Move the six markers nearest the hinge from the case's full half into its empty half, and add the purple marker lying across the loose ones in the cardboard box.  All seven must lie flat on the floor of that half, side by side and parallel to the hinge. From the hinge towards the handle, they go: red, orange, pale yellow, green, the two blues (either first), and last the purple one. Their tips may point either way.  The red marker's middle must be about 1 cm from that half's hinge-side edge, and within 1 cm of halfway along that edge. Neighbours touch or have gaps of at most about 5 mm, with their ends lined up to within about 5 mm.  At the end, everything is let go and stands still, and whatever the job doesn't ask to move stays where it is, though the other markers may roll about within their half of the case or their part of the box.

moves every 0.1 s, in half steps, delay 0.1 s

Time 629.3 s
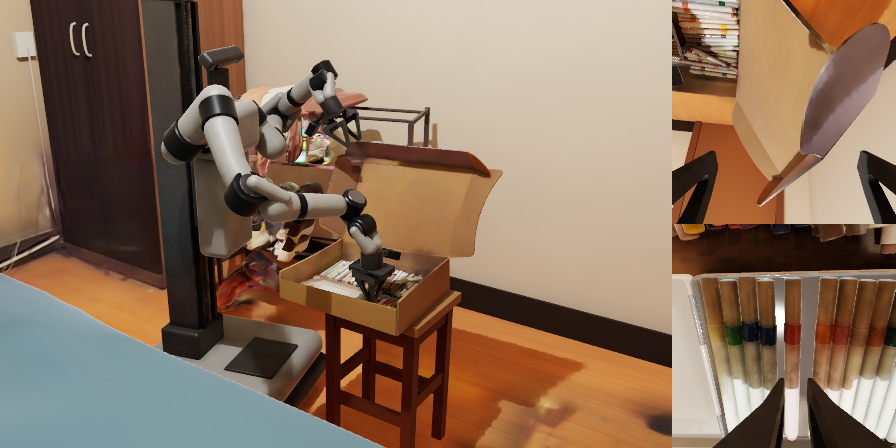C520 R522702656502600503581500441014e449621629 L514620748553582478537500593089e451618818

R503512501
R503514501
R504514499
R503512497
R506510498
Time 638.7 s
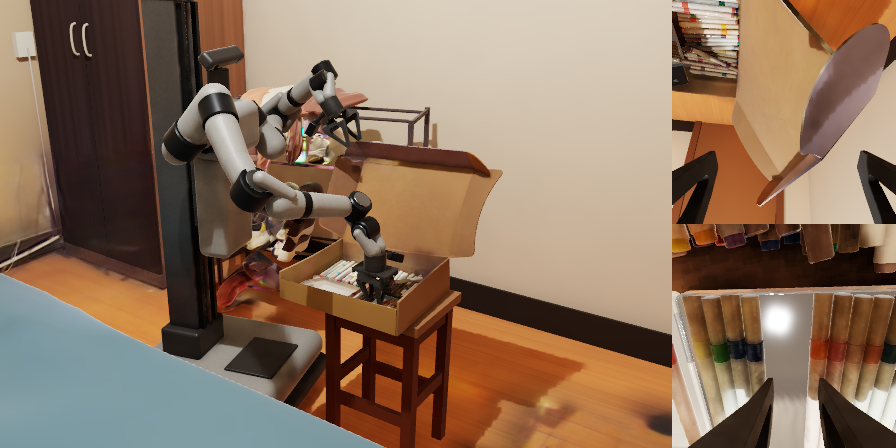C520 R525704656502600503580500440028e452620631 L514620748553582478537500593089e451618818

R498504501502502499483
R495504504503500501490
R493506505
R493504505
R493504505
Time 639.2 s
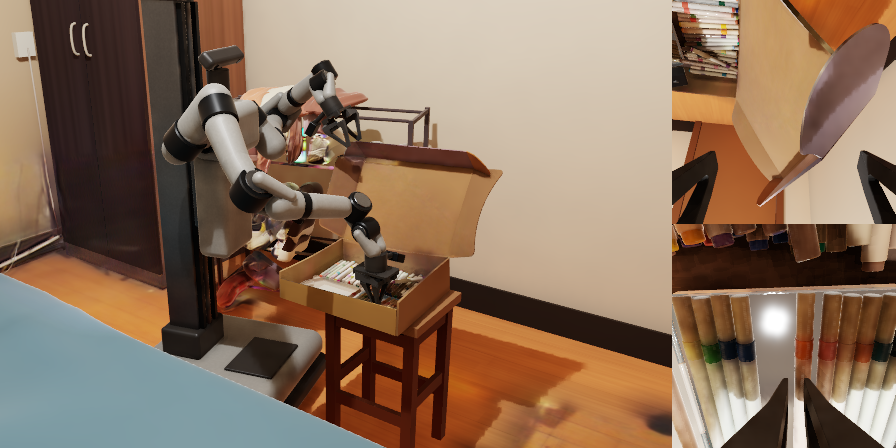C520 R526704656504600502580499440010e452620631 L514620748553582478537500593089e451618818

R492496501
R491486499
R493484494
R502482489
R507484489497502499509
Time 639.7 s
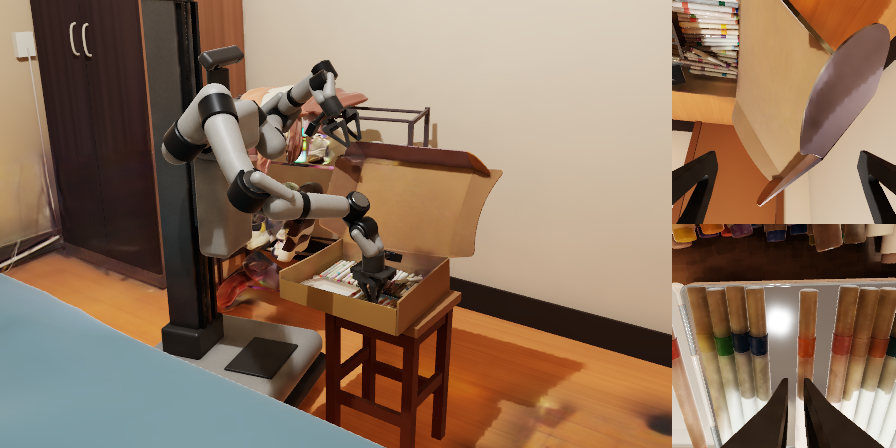C520 R523704655502600504580501440010e451619630 L514620748553582478537500593089e451618818

R509484495497502499509
R508486499499500498506
R508488499
R510488498
R509488501
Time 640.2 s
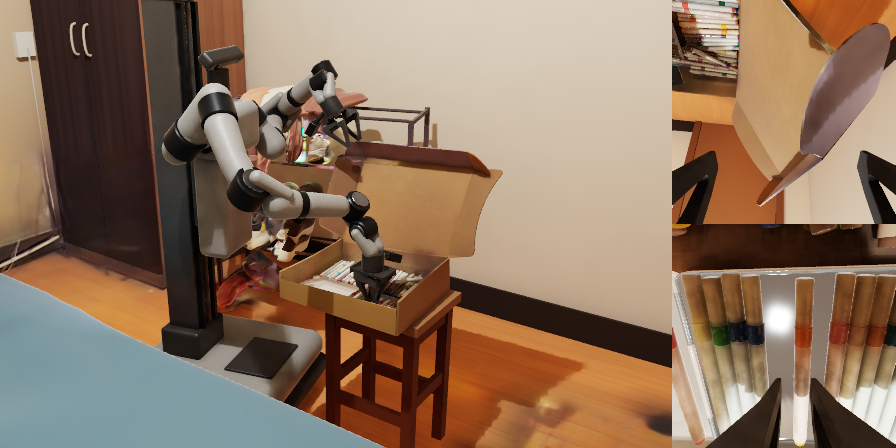C520 R523703654501600503580501440018e451619630 L514620748553582478537500593089e451618818

R507490497
R504494499
R504496499
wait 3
R500506500
R501512502
R501512502
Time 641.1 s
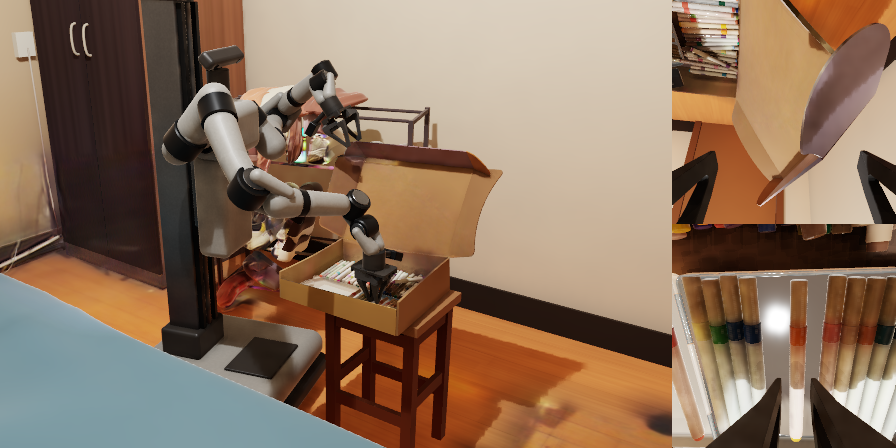C520 R524702655502600503580500440018e451618630 L514620748553582478537500593089e451618818

R503512501
R502514495
R501514497
R502514499
R504512499
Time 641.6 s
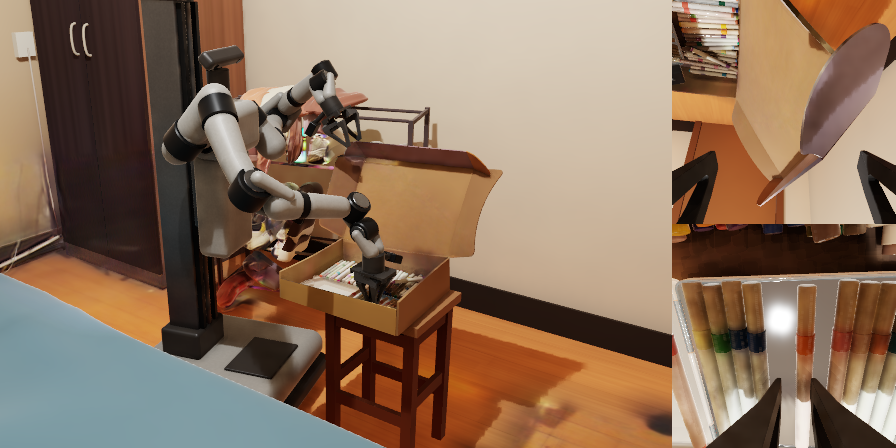C520 R523704655501600503580501440018e451619630 L514620748553582478537500593089e451618818

R504510499
R503506497
R505502496
R505502496
R505502496
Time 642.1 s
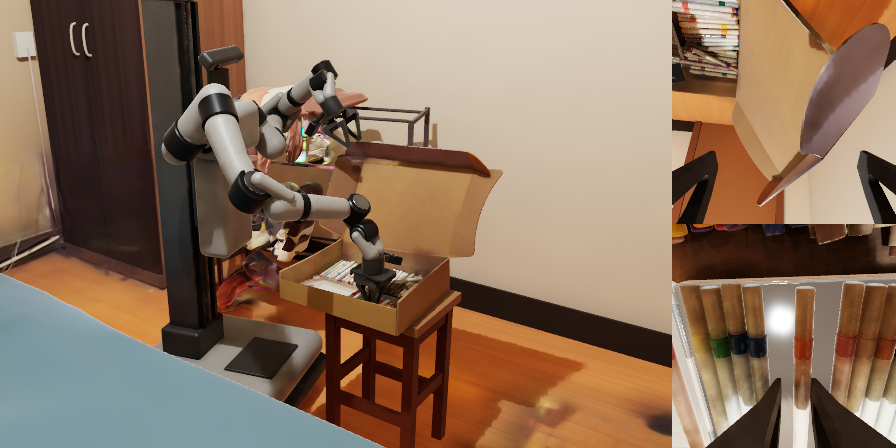C520 R523705656501600504580502440018e451620631 L514620748553582478537500593089e451618818

R503502497
hold
hold
R502500499500498500488
R502500499500498500488
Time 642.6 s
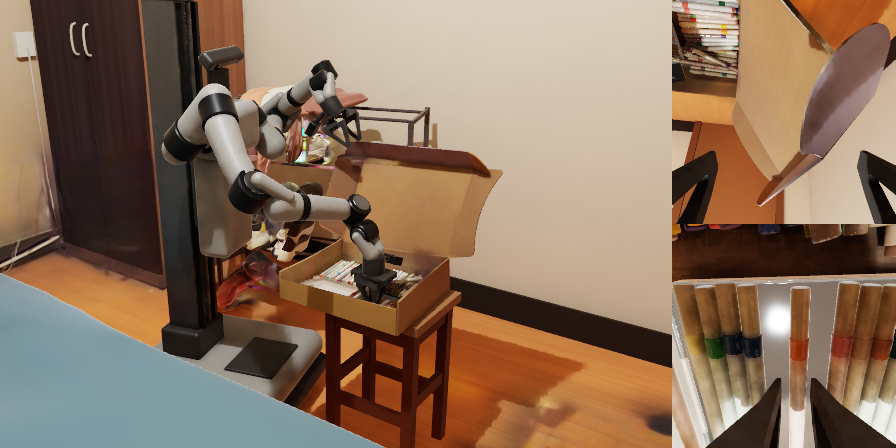C520 R524706655502600503580501440012e451620631 L514620748553582478537500593089e451618818

R500500500500500500494
hold
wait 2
R497498497
R493494492
R492488490
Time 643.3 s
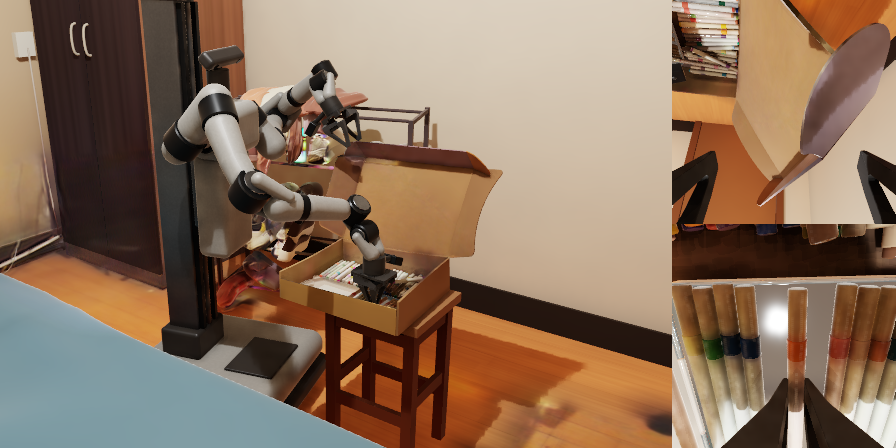C520 R524705655502600503580501441009e451620630 L514620748553582478537500593089e451618818

R493484492
R492472501
R487466511
R470470522
R454478530
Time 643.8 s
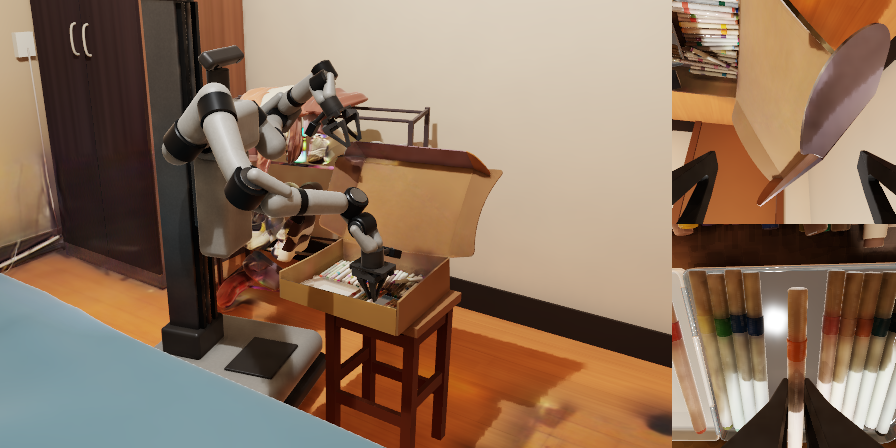C520 R522699655503600503580499441009e449618628 L514620748553582478537500593089e451618818

R440488539
R436496541
R451502529
R456504525501498504491
R459502522
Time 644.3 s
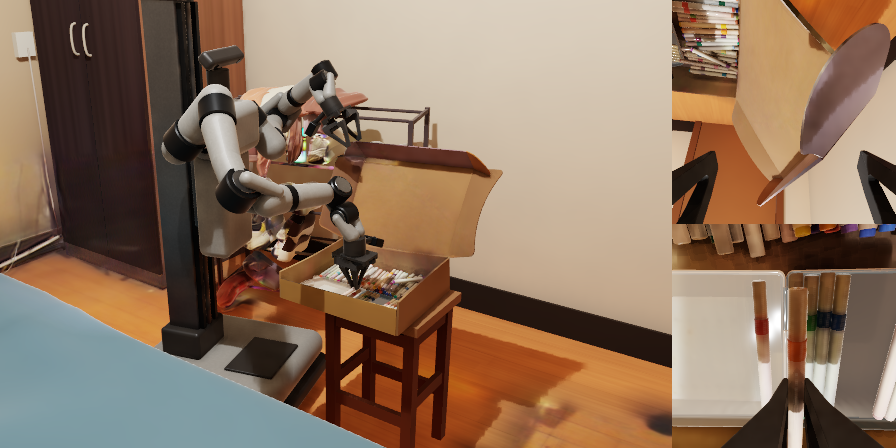C520 R511696663503600503581499441009e445619626 L514620748553582478537500593089e451618818

R457502527
R470506517
R476510511
R476512511e498502501
R475514514e498500501
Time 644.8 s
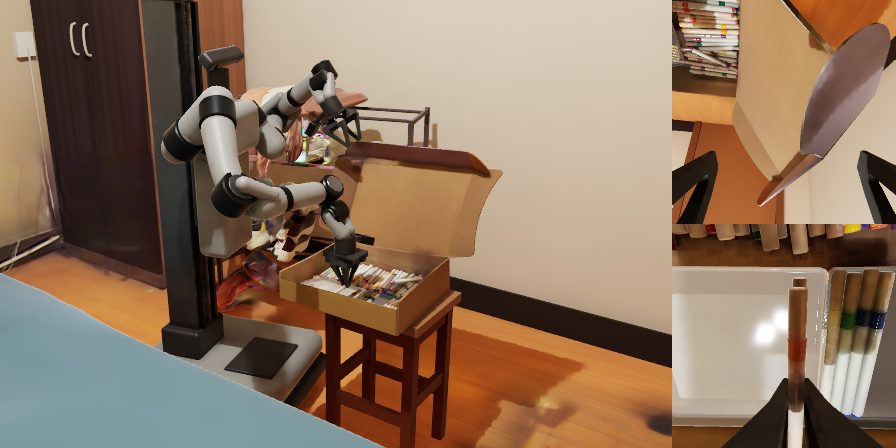C520 R505697668503600503581500441009e443621625 L514620748553582478537500593089e451618818

R482510509
R493508503
R494512502
R494514502
R496516500
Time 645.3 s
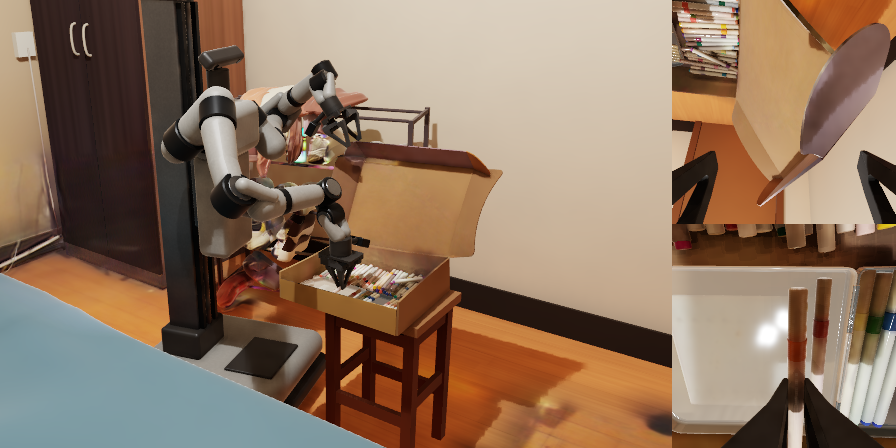C520 R503699669502600503581500441009e443621625 L514620748553582478537500593089e451618818

R496516501
R495512504
R497506503e506490500
R499504503e506488500
hold
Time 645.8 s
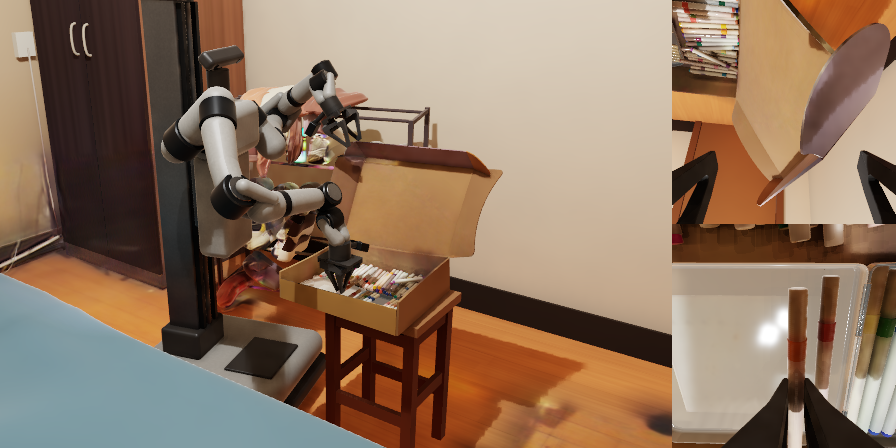C520 R503702669502600503581501441009e443622625 L514620748553582478537500593089e451618818

hold
hold
hold
hold
hold
hold
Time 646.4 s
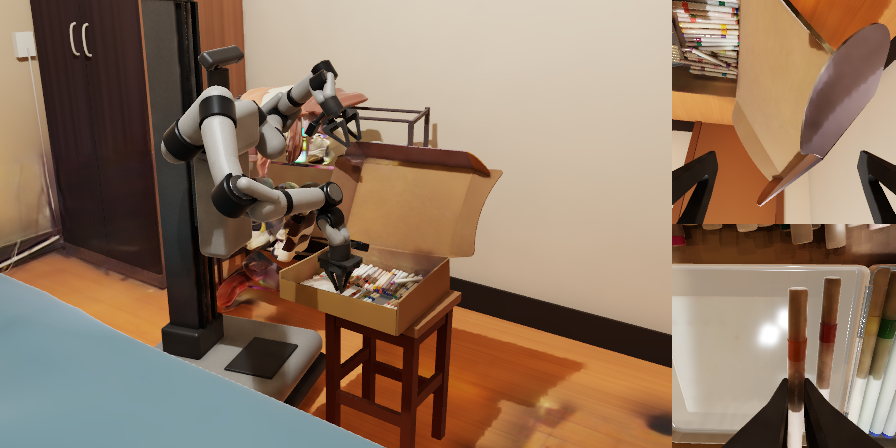C520 R503702669502600504581501441009e443621626 L514620748553582478537500593089e451618818

hold
R501506502
R502514506
R501516504
R499516503
R498512501
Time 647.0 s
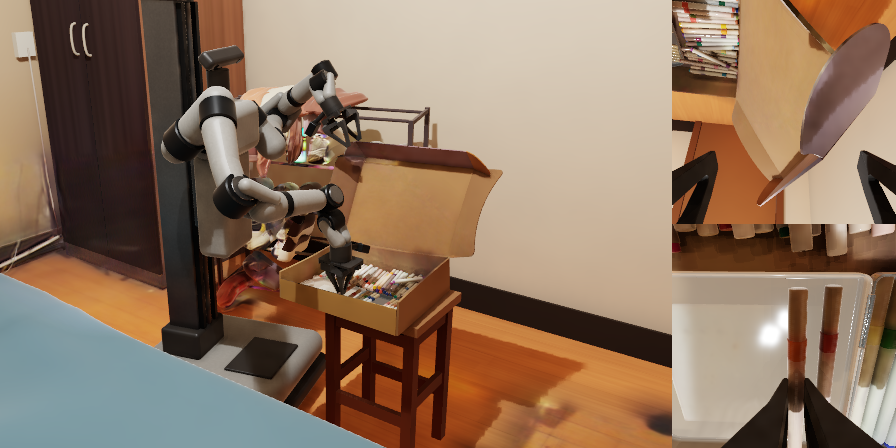C520 R503704670502600504581501441009e444622626 L514620748553582478537500593089e451618818

R500510500
R504504499
R506502493e509484501
R510500492e511480500
R514496491
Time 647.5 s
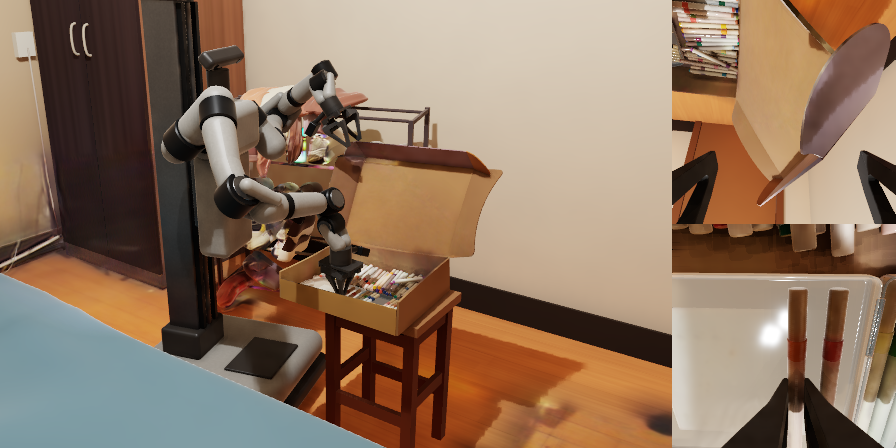C520 R503705669501600504581501441009e444621627 L514620748553582478537500593089e451618818

R511494496
R504498499
hold
hold
hold
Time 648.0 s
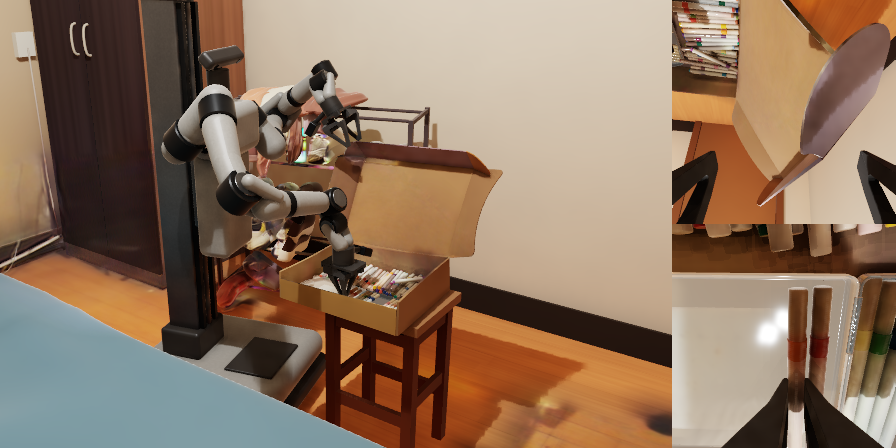C520 R505705668502600503581500441009e445620627 L514620748553582478537500593089e451618818

hold
R501498502
R501498504
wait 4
R499500498498500501514
R501500497500500500506
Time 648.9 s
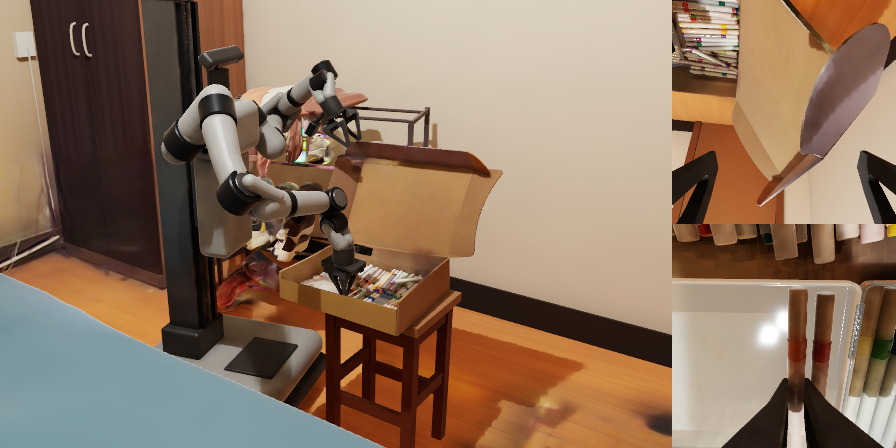C520 R505705669502600503581500442010e446620627 L514620748553582478537500593089e451618818

hold
hold
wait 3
R499492498
R497486499
R503476497
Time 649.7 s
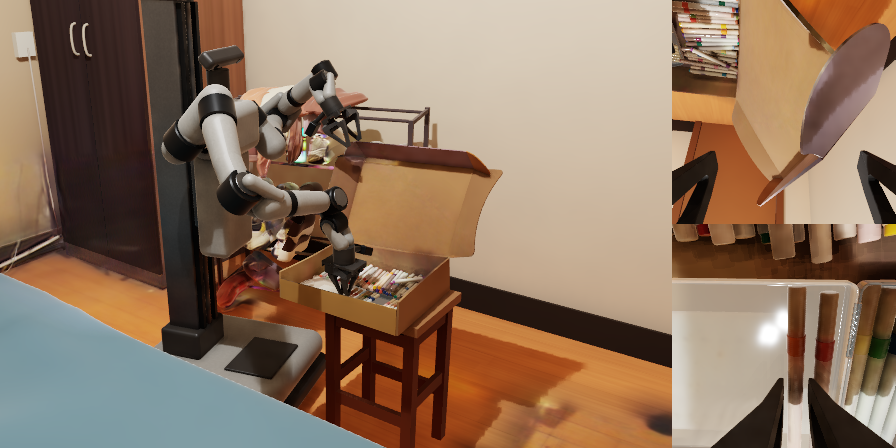C520 R506704668502600503581500442015e446619627 L514620748553582478537500593089e451618818

R508466499
R531468493
R546478487
R545500488499500498491
R533514498499498498491e523492515
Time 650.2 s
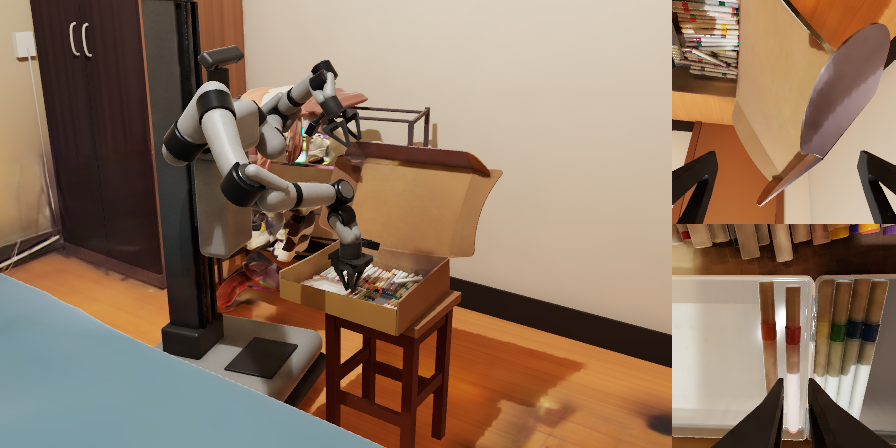C520 R512699665501600503581501441009e449615627 L514620748553582478537500593089e451618818

R517522504e516500513
R507524506501500497505
R503518507
R498518505
R504506500
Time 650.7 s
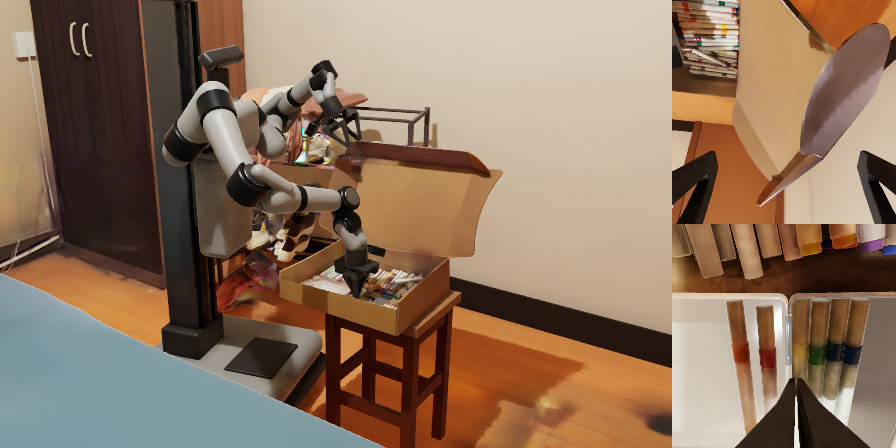C520 R513704665501600503581501441002e451616629 L514620748553582478537500593089e451618818

R508504499
R511504496
R516504492
R519504487e511488507
R518502485
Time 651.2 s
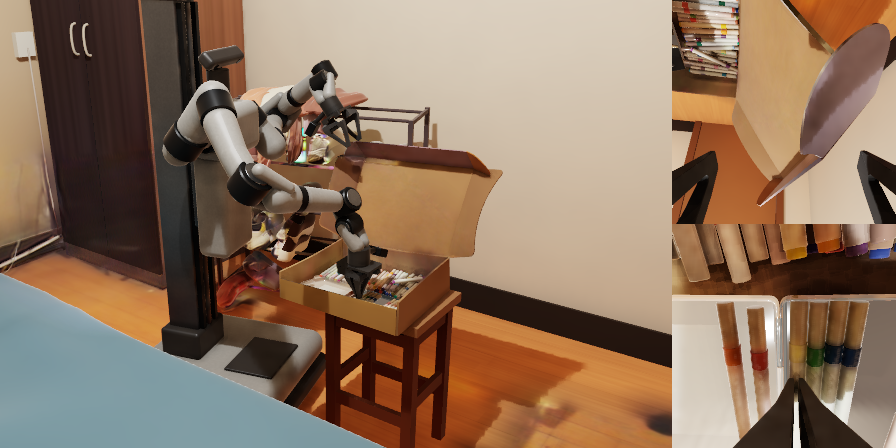C520 R516704664503600504581500441003e452615630 L514620748553582478537500593089e451618818

R512504487
R512504491
R511504496
R511502494
R506494493
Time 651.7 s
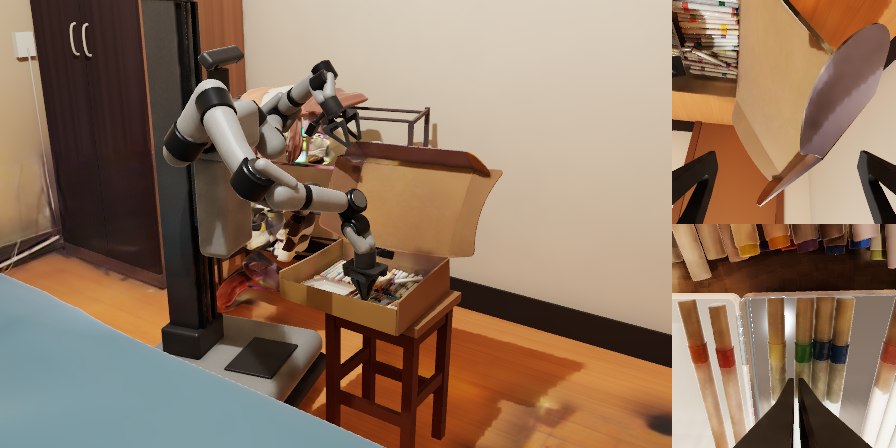C520 R519704661502600504580500440003e453613630 L514620748553582478537500593089e451618818

R500488494
R492488501
R487494505
R485498510
R484500508
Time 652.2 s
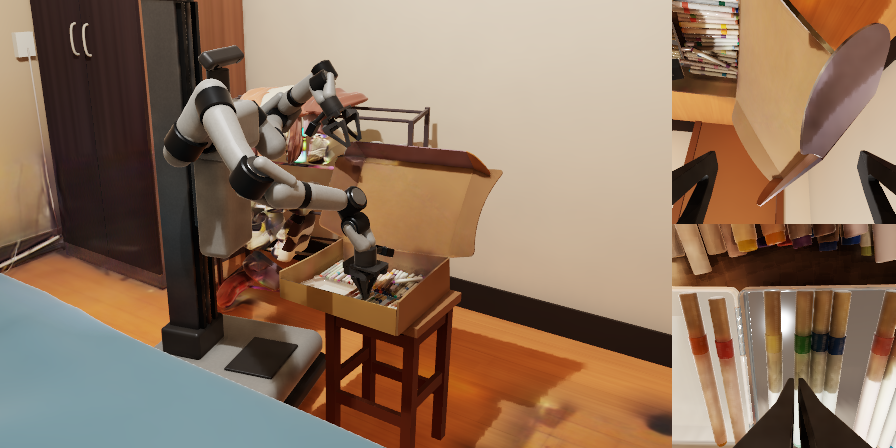C520 R519702661503600504581500441003e452612630 L514620748553582478537500593089e451618818

R483500506
R483500506
R485502506
R491502503499500503513
R491502503499500503513
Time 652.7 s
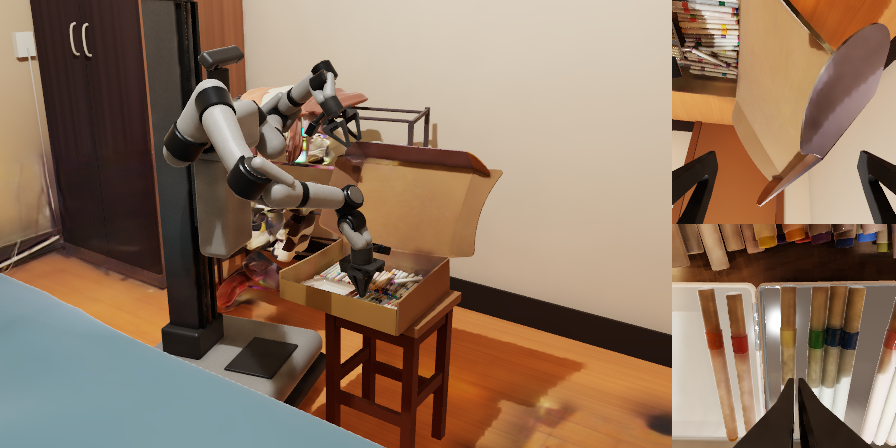C520 R517701661503600503581499441007e451612629 L514620748553582478537500593089e451618818

R493500505501500502508
R495500504
R497500503
R498500505
R498500505
R497500503
hold
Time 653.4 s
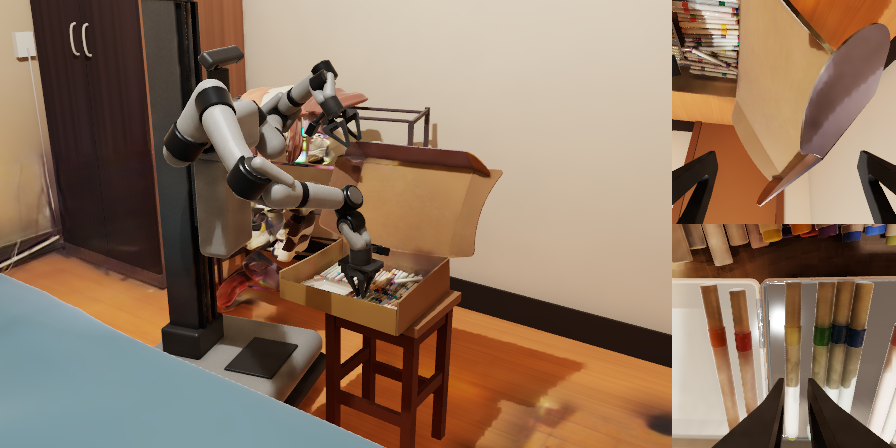C520 R516702662502600503581500441015e451612629 L514620748553582478537500593089e451618818

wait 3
R498508501
R498512501
R498512501
R500512500
R504514499
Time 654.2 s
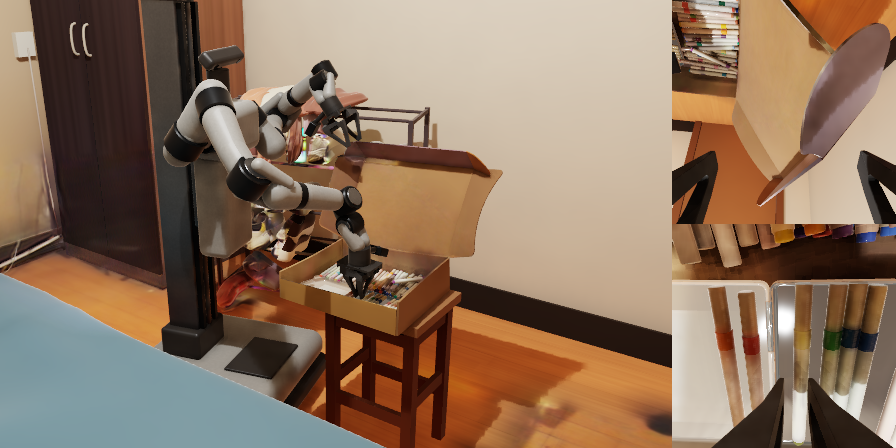C520 R515703663501600504581501441015e451612629 L514620748553582478537500593089e451618818

R503514497
R504512499
R506512498
R504510499
R502510499
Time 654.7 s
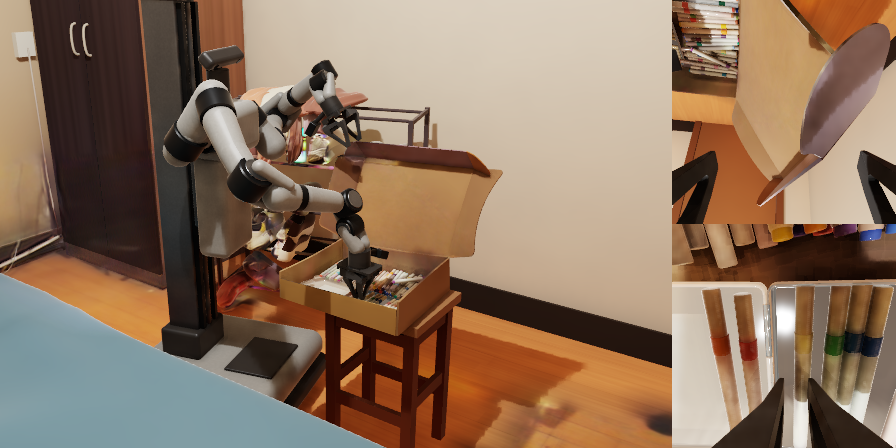C520 R515704662501600504580501441015e451613629 L514620748553582478537500593089e451618818

R500508500
R500508500
R500508500
R500508500
R502504499
